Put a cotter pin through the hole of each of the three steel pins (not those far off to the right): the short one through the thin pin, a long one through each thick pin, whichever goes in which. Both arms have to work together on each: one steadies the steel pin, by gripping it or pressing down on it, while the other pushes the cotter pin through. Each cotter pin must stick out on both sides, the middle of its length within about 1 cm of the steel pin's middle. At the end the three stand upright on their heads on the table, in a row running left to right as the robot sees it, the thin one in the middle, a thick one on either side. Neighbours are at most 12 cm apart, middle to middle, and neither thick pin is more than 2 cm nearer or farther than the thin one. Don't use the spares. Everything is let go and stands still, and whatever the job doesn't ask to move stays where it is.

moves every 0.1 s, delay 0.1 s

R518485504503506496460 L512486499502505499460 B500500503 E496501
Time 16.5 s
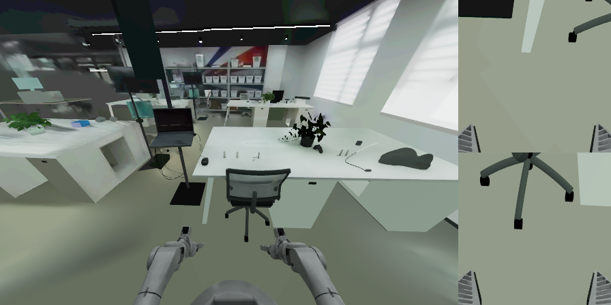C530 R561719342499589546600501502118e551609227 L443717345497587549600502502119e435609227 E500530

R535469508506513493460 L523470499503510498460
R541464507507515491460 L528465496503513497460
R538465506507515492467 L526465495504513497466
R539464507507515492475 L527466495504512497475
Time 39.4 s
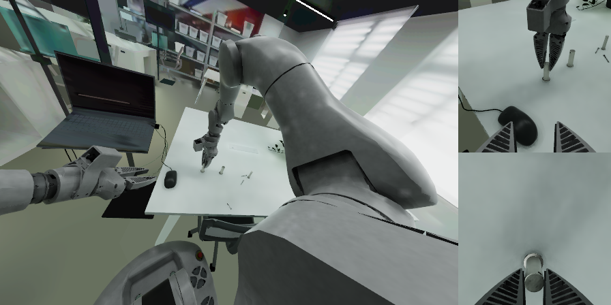C537 R508649391500600500447500585020e520497340 L458614331543557570585500447041e407585196 E462545

R500491502
R501497500
R501498500
R501498501
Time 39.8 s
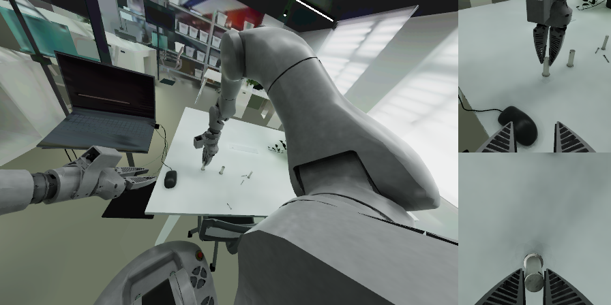C537 R508647392500600501447500585020e520494339 L458614331543557570585500447041e407585196 E462545

R501498501
hold
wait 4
R499501499500498500490e499500500
R495503495501491499490e496499498
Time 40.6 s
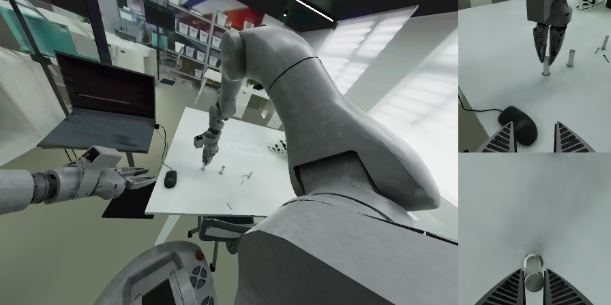C537 R508646391501600500446500584020e520494339 L458614331543557570585500447041e407585196 E462545

R488505490502483499490e491498496
R480506481501476499490e487497493
R477506474500472500490e485496492
R475506469499471501490e485496491
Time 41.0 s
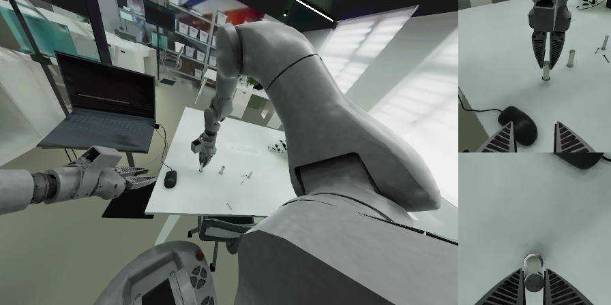C537 R503648386502600503422500562020e516493336 L458614331543557570585500447041e407585196 E462545

R477506467498474501490e486496491
R481504470498480501490e489497492
R488503479498488501490e493497495
R494501490499495501490e497499498
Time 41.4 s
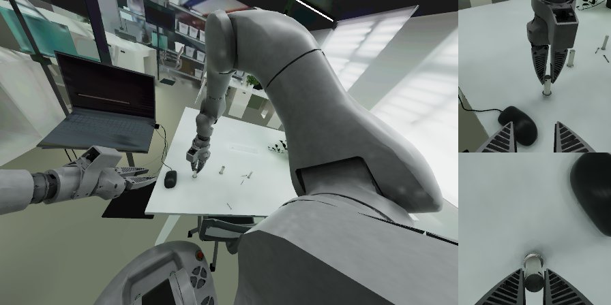C537 R497650375501600501407500537020e512492334 L458614331543557570585500447041e407585196 E462545

R497501496
R498501497
R498501498
R498501498
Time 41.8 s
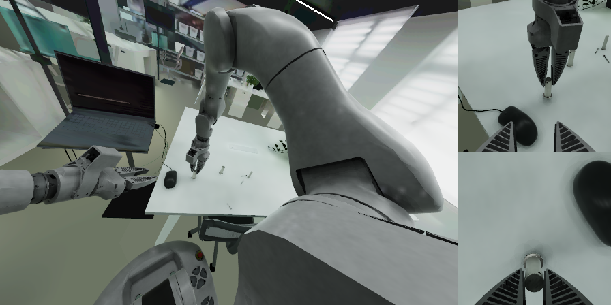C537 R496650374500600501407500536020e511492333 L458614331543557570585500447041e407585196 E462545

R498501499
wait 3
R500502500
R499504501
R499505501
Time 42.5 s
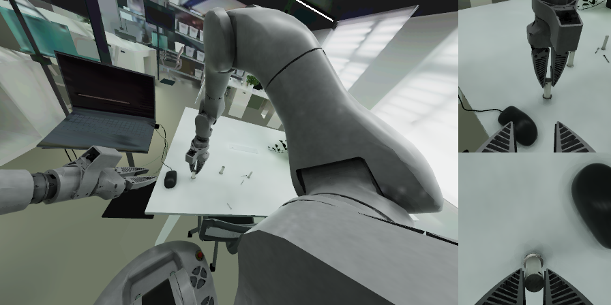C537 R496650374500600501407500536020e511492333 L458614331543557570585500447041e407585196 E462545

R500505501
R500505501
R500505501
R500504501500500500514
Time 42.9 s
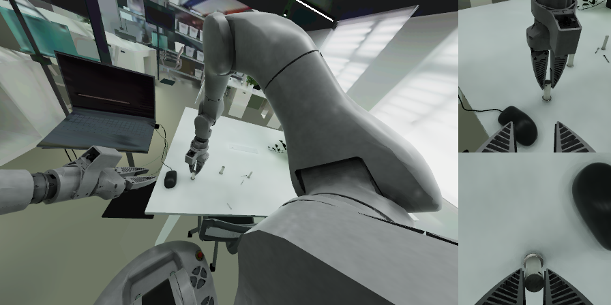C537 R496652374500600501406500535020e511493334 L458614331543557570585500447041e407585196 E462545

R500502502500500500511
R500501501500500500510
hold
hold
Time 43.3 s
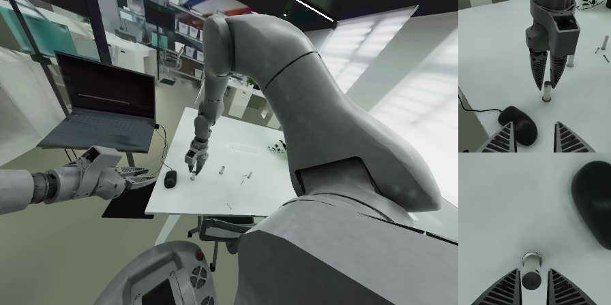C537 R495652374500600501406500535028e511493334 L458614331543557570585500447041e407585196 E462545

hold
R501487500
R501472500
R499477501
R500490503
R501497501
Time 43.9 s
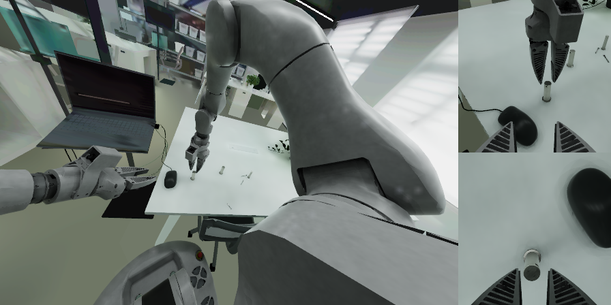C537 R495646374500600501407500535028e512489332 L458614331543557570585500447041e407585196 E462545

R502498501
R502498501
R502499501
R501499500
hold
R508497513501500501500e506500504
R533490541503501504500e524501514
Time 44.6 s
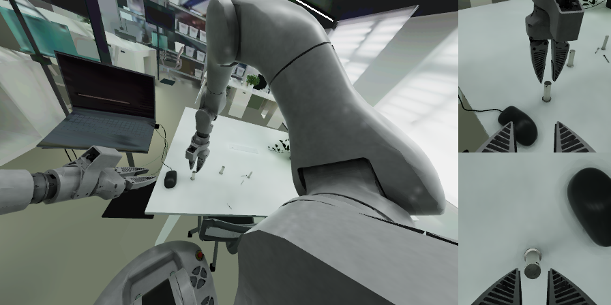C537 R497644376500600501406499535028e516489334 L458614331543557570585500447041e407585195 E462545

R568483562504502506500e545504523
R601481557501504504500e556508525
R610485535498506501500e555510521
R581493512498505500500e539508512
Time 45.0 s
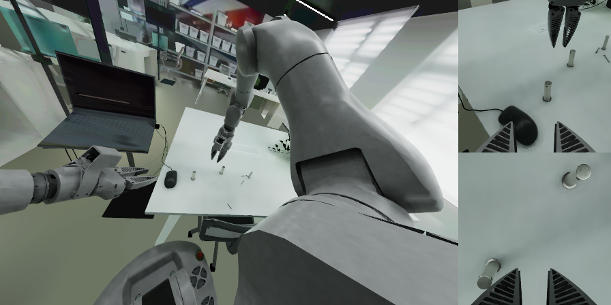C537 R534636399497600505408495538028e529490340 L458614331543557570585500447041e407585196 E462545

R533499501e517504505
R504501499
R498501500
hold
